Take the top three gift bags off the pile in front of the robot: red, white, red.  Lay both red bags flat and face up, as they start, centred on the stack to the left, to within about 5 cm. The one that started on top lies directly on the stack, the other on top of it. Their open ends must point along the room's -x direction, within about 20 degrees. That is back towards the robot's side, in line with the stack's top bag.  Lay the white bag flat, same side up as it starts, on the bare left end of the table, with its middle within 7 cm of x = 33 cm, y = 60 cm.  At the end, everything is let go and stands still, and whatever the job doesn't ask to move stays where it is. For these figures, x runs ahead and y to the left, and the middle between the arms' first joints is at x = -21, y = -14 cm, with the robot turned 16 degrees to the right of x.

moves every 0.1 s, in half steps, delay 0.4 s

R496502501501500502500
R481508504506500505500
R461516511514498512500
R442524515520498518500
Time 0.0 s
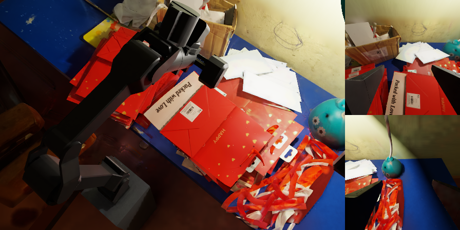C566 R608650287549564559576501435087 L518651358549566557577498436086

R426532514525496524500
R412538512530496530500
R401548510529494536500
R393556506528492542500
R390562498527492544500
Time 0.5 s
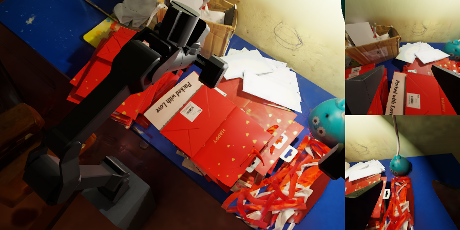C566 R599654289543562566576515436086 L518651358549566557577498436086

R388564492525490548500
R392570484520488552500
R396572479518488551500
R404574476512488551500
R412570475508488549500
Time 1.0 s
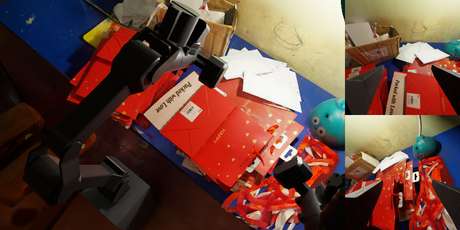C566 R573667290519555581567554448086 L518651358549566557577498436086

R424564474506488545500
R434556474504488539500
R449546478501490532500
R464532484499492523500
R479518491501496512500
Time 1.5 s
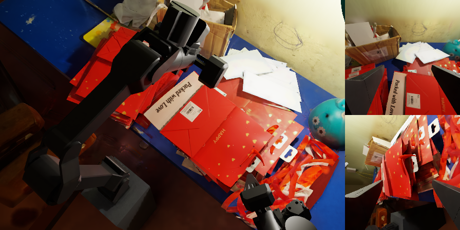C566 R548685285488546588540583462086 L518651358549566557577498436086

R492506496
hold
hold
hold
hold
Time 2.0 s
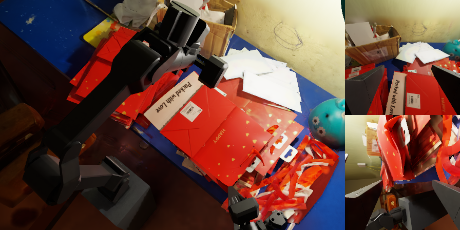C566 R538694281473542587525590464086 L518651358549566557577498436086

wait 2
L499500498
L498496494498496494500
L495490486498492487500
L492488479495488479500
L490486473493486473500
L488484467492484469500
L486482463491484464500
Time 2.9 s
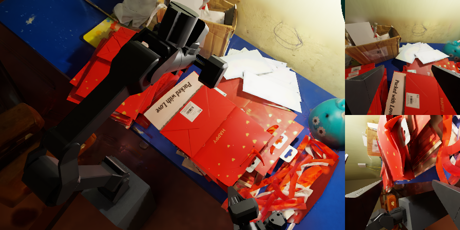C566 R538694281474541587525590465086 L518650358550565557578496437086

L483482460489482458500
L481484457486482453500
L480486453485484452500
L479486454484484450500
L480488455481486447500
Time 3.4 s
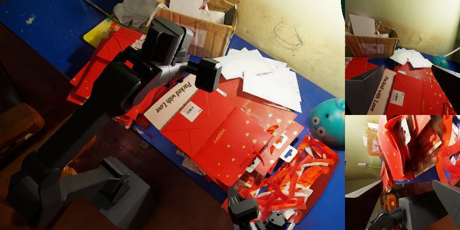C566 R538694281474541587525590465086 L515646350557555561582471450086

L480494455478488446500
L480496455478490446500
L479498458478492446500
L480500463478494449500
L484502467478496452500
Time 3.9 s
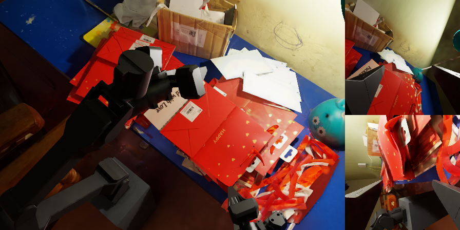C566 R538694281474541587525590465086 L510642339567537564567433469086

L485504469480498455500
L487506472481500460500
L491506477483502463500
L491504481485502469500
L493506488488502477500
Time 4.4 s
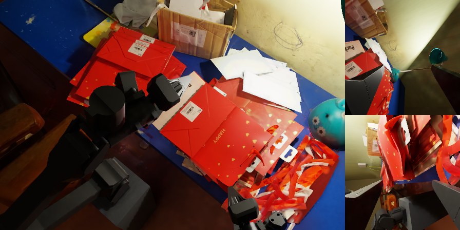C566 R538694281474541587525590465086 L505641329575518564532406488086

L495502489491502481500
L498502494495502489500
hold
hold
hold
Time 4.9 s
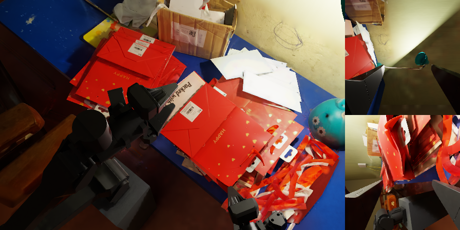C566 R538694281474541587525590465086 L502641323578503562504400500086

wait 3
R497510507500498500465
R492520513498498501465
R489524515498498501479
R488524514
R491526514
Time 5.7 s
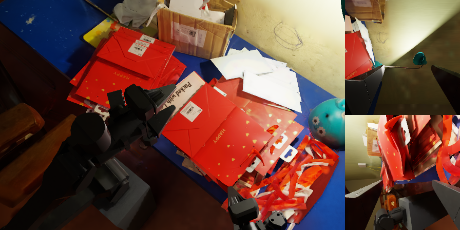C566 R538694281473541587525590465079 L502641323579502562501400502086

R493518510500498500500
R492510516
R492504523
R490500530
R491502529
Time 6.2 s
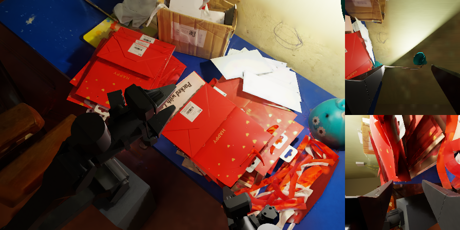C566 R535700284472542586525590465050 L502642323579502562501400502086

R491502529
R495502516
R495500511
R494502509
R501502502507500503473
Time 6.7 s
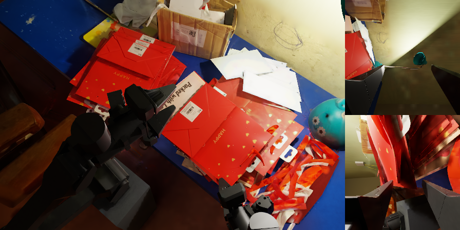C566 R533701290471542586526590465050 L502642323579502562501400502086

R507500493514500505473
R506478498519502509479
R500458507523502511491
R495436524525502511478
R490426537530500510482
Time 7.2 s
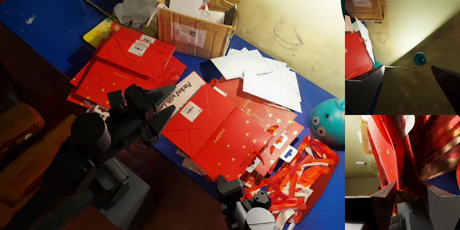C566 R533701293471538588525592468030 L502642323579502562501400502086

R492456526516500505488
R497486510505500504489
R500500500500500500490
R500500500500500500490
hold
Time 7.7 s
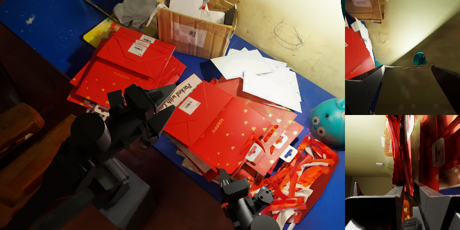C566 R532688297469517594517598488011 L502641323579502562501400501086

hold
hold
R507464517502506503490
R514426537506512508490
R514408547507514510490
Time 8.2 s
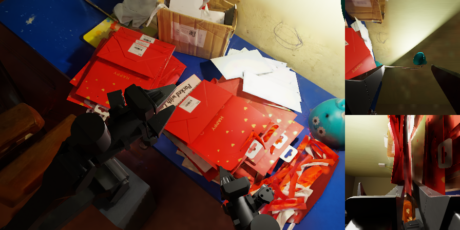C566 R532687298469516594516598489011 L502641323579502562501400501086

R516410545506514508490
R516410545506514508490
R516410545507514510490
R515410544507514510490
R515412544504514509490
R516410545504514509490
